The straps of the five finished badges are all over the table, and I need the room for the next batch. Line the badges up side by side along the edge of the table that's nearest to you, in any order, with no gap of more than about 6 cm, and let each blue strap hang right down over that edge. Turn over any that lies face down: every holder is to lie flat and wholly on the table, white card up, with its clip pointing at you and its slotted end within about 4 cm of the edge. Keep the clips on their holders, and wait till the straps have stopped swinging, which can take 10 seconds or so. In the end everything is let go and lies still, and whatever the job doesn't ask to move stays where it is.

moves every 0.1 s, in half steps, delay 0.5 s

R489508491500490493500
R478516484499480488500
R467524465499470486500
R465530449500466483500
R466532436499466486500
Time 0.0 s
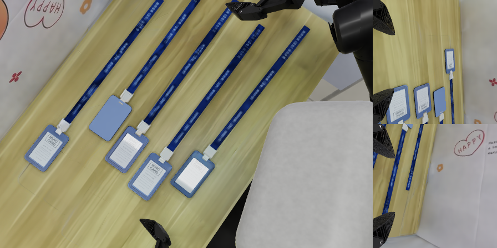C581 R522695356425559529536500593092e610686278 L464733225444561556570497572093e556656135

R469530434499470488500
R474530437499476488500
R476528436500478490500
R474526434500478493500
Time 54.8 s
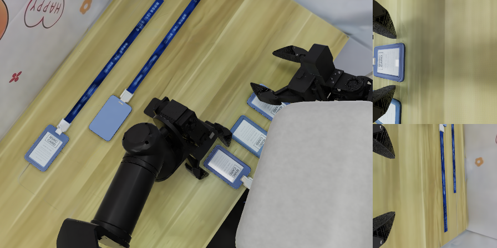C581 R544733323436563544559503581092e652643266 L522756266540587471558500581082e469667212

hold
hold
hold
hold
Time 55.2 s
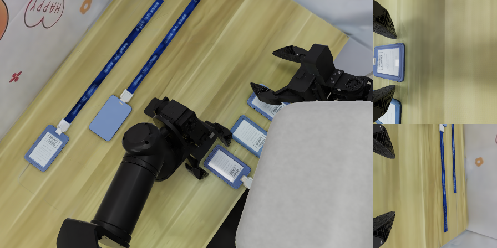C581 R544733323436563544559503581092e652643266 L522756266540587471558500581082e469667212

hold
hold
hold
hold
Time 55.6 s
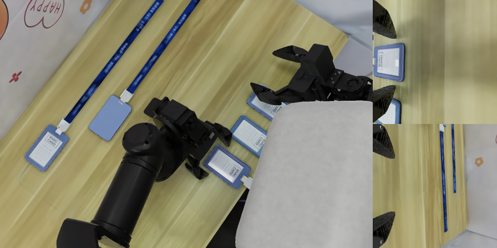C581 R544733323436563544559503581092e652643266 L522756266540587471558500581082e469667212

hold
hold
hold
hold
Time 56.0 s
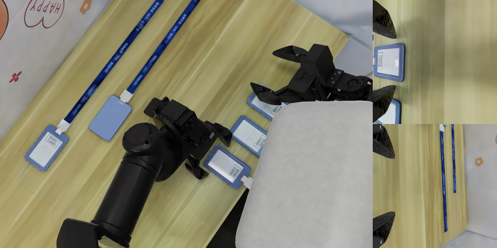C581 R544733323436563544559503581092e652643266 L522756266540587471558500581082e469667212

hold
hold
hold
hold
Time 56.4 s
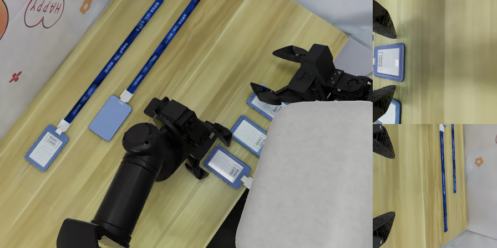C581 R544733323436563544559503581092e652643266 L522756266540587471558500581082e468667212

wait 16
L495476511506496501500
L491452521511492502500
L479456545521482505500
L470472561526476506500
L464482566523470508510
L461486566519468509510
L475492541511478505508
L473498537506476505500
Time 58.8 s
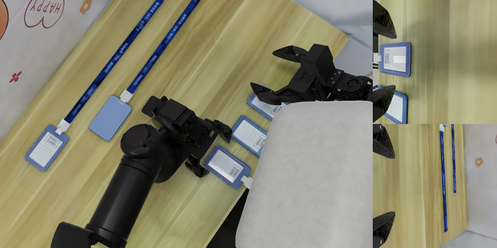C581 R544733323436563544559503581092e652643266 L522750269541588477555496584082e466666210

L464502549505466506500
L457502554503462508500
L458502548500462507500
L460500544499460506500
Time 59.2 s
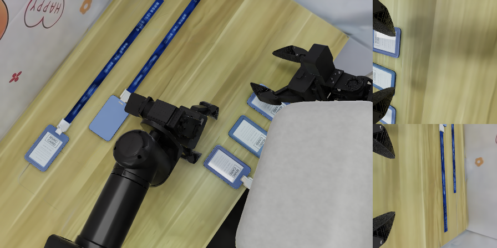C581 R544733323436563544559503581092e652643266 L515746281538592498538486591090e463665205

L457500539498460504500
L456500535497460502500
L452500530497460502500
L449498525497460500500
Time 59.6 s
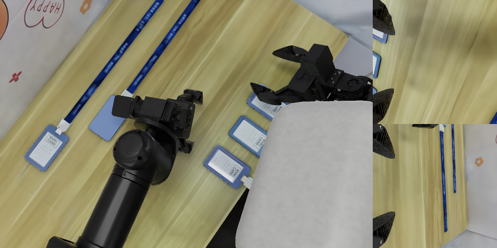C581 R544733323436563544559503581092e652643266 L509747289534594508520485597092e463666204

L447496522496460498500
L443494517496460495500
L442494513499460491500
L436496507500460490500
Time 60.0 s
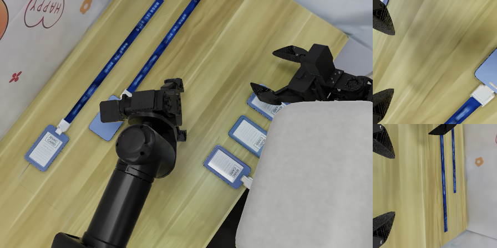C581 R544733323436563544559503581092e652643266 L499746298527595515490487599092e466668206

L428498500500460490500
L423498497502460489500
L421500493502460486500
L445504493501474492500e514518485
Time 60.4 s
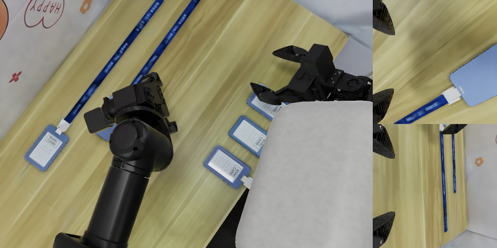C581 R544733323436563544559503581092e652643266 L489745302524595520463490592092e467669206

L449506491501480492500e518520484
L456506490503480488500
L445506489505476489500
L460506490502484493500
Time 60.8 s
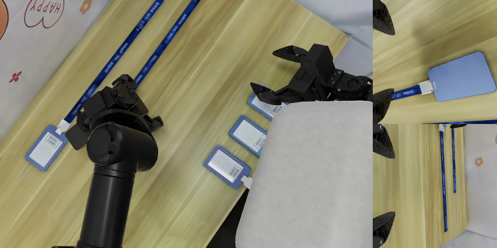C581 R544733323436563544559503581092e652643266 L476744303525593528439493579092e467670204

L469506488501488494500
L473504490501490494500e514514492
L472506488502490496500e517516493
L481506491502490493500
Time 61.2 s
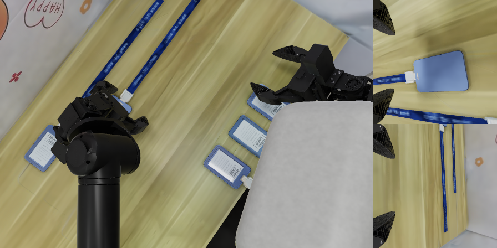C581 R544733323436563544559503581092e652643266 L466744302527590534428496569092e469672201

L482506493502492496500
L481504494500492497500
L481506491500494497500
L480506490502494496500
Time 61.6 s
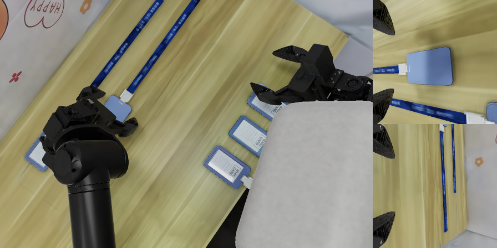C581 R544733323436563544559503581092e652643266 L460744301528589537423498563092e470673199

L483506490500494497500
L491506491e510508500
L496504495e511508502
L500504497
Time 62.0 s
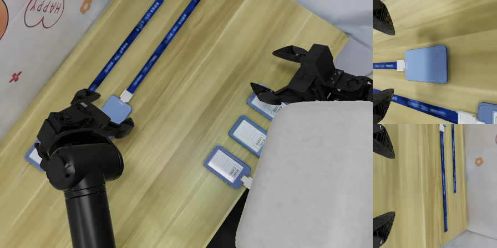C581 R544733323436563544559503581092e652643266 L457744300529587540420499560092e471675198

L498504497
L498506497
L498504497
hold
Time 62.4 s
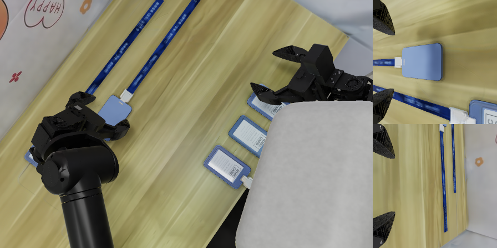C581 R544733323436563544559503581092e652643266 L455744299529587541418500558092e471675197

hold
hold
hold
L496530498500498500490
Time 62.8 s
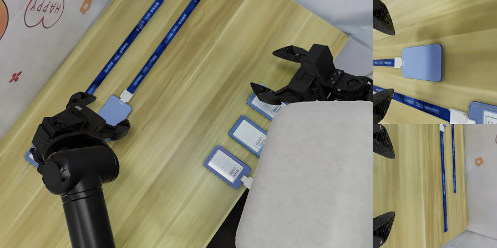C581 R544733323436563544559503581092e652643266 L455745299529587541418500558092e472675197

L495558496500496500490
L500558493499496498492
L503538498
L501518502499500498493
L503510500499500498493
L501502502500500500488
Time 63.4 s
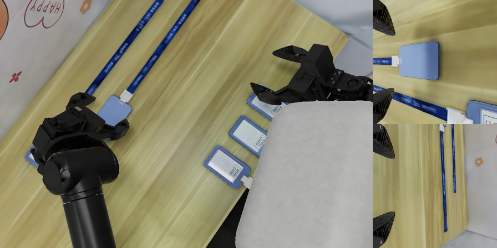C581 R544733323436563544559503581092e652643266 L454748299528587542418499557089e473676198

L501500502502500499491
L501500502500500500482
L500502500500500500485
L502504499500500500489
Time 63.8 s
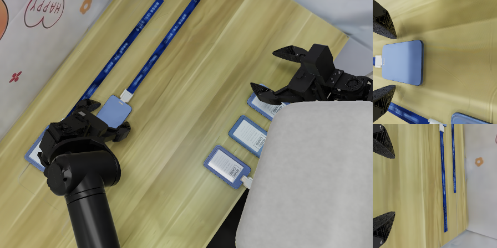C581 R544733323436563544559503581092e652643266 L454756298528587541417500556080e474677199

L502504499500500500490
L502504499500500500490
hold
L502486499
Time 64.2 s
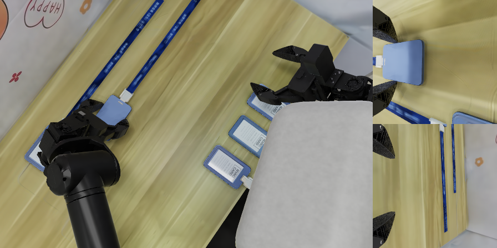C581 R544733323436563544559503581092e652643266 L454755299528586542417500556069e474677199

L502470499
L498442501
L495426504
L493446508e498498497
L491474509e502502503
L499492506
L501494504
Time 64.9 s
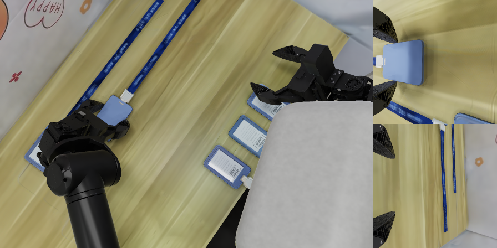C581 R544733323436563544559503581092e652643266 L455752298529587541417501556068e474677198

L498494504
L498492504
L498494504
L500496503
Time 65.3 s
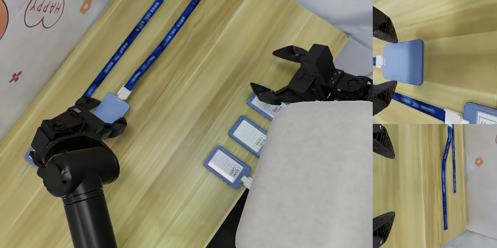C581 R544733323436563544559503581092e652643266 L454745298528587541417500556068e473676197

hold
hold
hold
hold
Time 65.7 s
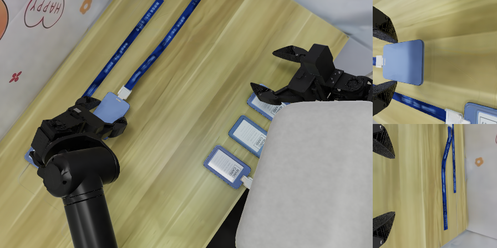C581 R544733323436563544559503581092e652644266 L454745298528587541417500556068e473676197

R479494488490492507500 L503494500510508503490
R458486476483486515500 L507490500518516507490
R444478474481482519500 L510490490523520508490
R439474470478480521500 L515488489526522508490
R461482484487486512500 L507494490516512505490
R463484483487486512500 L510492490515512507490e516512471
R450478469479482518500e490524520 L519484491523520511490e518512464
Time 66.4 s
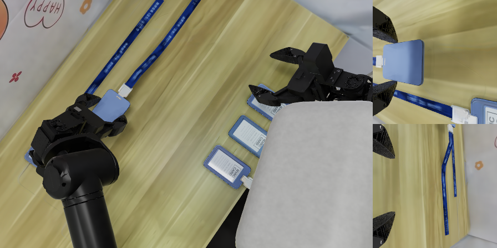C581 R541733321432563539556509582092e652644268 L455743299528585545420495559068e473677195

R464482484488488514500e491520511 L513492491516512505490
R465478486488488514500 L511492487516512505490
R453472470479482518500 L519480489524520509490
R465480483487488512500 L512492486515512507490
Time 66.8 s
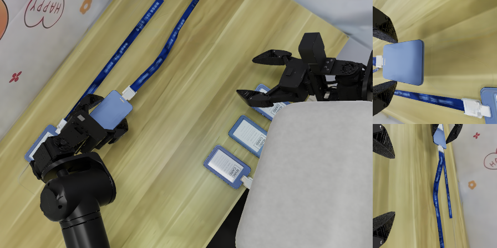C581 R531729315422558522544526586092e652646274 L457740299530579553428481567068e474678187

R468480484487488512500 L514490485516512508490e514506475
R458470469479480518500 L523478488525518511490e514506472
R449460468477476522500 L525476479527520513490
R450460469475478521500e469540532 L522478476527520513490
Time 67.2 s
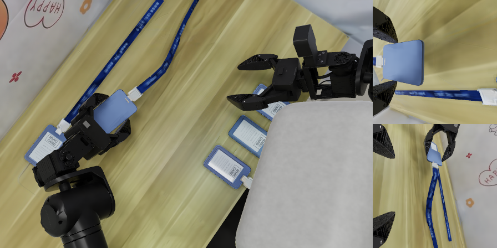C581 R522724309414550506530542586092e650650278 L460736298532572561439466572068e476679181

R452458468475478521500e467542529 L525476477528522514490
R452452471477478522500 L525478477526522516490
R456452470475478521500 L527478476526520516490
R458450469475478521500 L528476477528520514490
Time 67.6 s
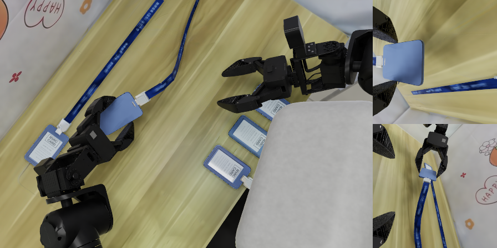C581 R516719304409541491517554583092e648654284 L464733296534566567449453572068e477680176

R459448468475478521500 L529478476525520514490
R460446470474478519500 L528476477525520514490
R462444471474476519500 L529474479526520516490
R463442473475476521500 L528476477527520517490
